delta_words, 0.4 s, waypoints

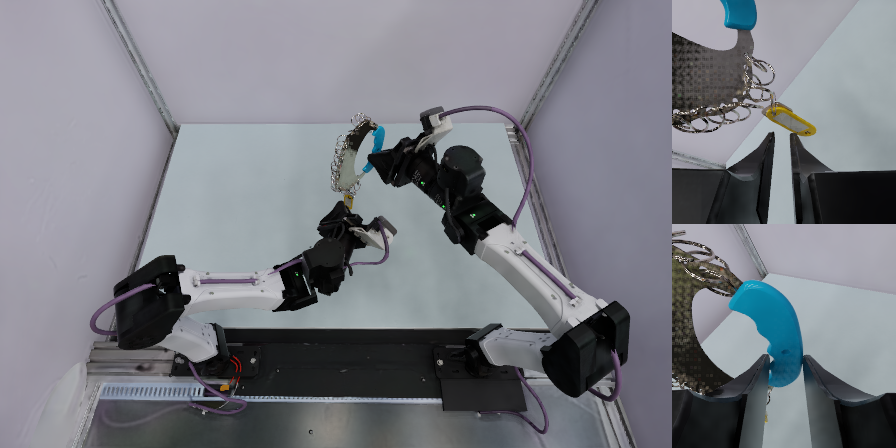R 82 604 531, -63 3 78, 74 34 58, 27. L 9 700 467, 33 1 94, 63 75 -22, 12. Camera 952, -1 85 52, 100 1 0

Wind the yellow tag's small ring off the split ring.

R down 4 away 3 ccw 1 tipleft 1 close 27 L right 2 up 9 near 3 tipnear 1 ccw 1 tipright 2 close 1
